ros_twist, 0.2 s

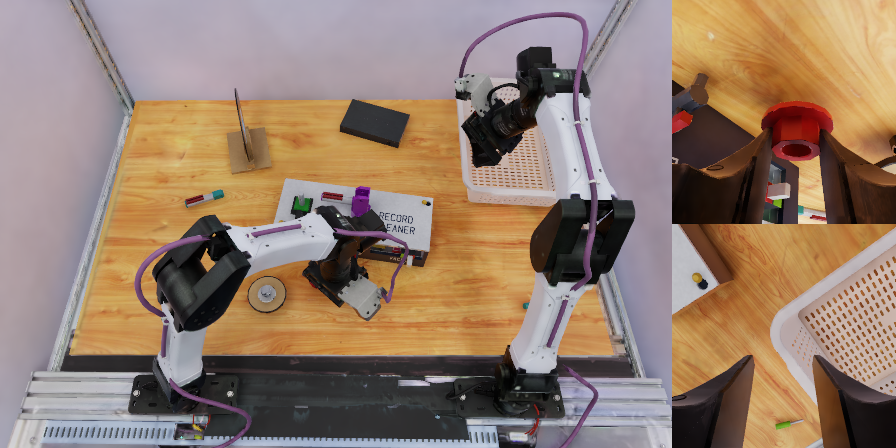R 439 -270 205, 32 39 -86, 78 -62 0, 44. L 237 49 42, 2 0 -100, -74 67 -2, 35. Camera -171 17 974, 50 1 -87, 1 -100 0

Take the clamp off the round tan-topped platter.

right_twist: {linear: {x: 0.000, y: 0.000, z: 0.000}, angular: {x: 0.00, y: 0.00, z: 0.00}}
right_gripper: {position: 0.045}
left_twist: {linear: {x: -0.002, y: 0.002, z: 0.000}, angular: {x: -0.01, y: -0.01, z: 0.00}}
left_gripper: {position: 0.000}
